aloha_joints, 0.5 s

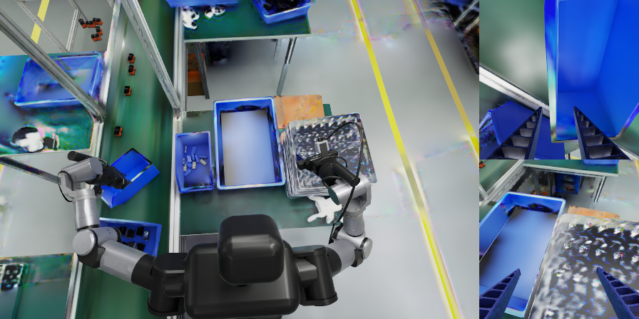R joints -18 -46 -27 -131 -59 90 -82, 442 -320 315, 78 22 -58, 26 -96 -1, 103. L joints -42 75 -18 -57 86 89 -30, 411 504 174, 12 -13 -99, 73 68 0, 44. Camera 75 -1 1278, 34 -2 -94, -7 -100 0
[-0.730, 1.315, -0.313, -0.994, 1.501, 1.548, -0.523, 0.42, -0.316, -0.811, -0.480, -2.282, -1.037, 1.574, -1.438, 1.00]

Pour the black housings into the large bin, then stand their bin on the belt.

[-0.696, 1.378, -0.249, -1.035, 1.578, 1.578, -0.559, 0.43, -0.316, -0.811, -0.480, -2.282, -1.037, 1.574, -1.438, 1.00]
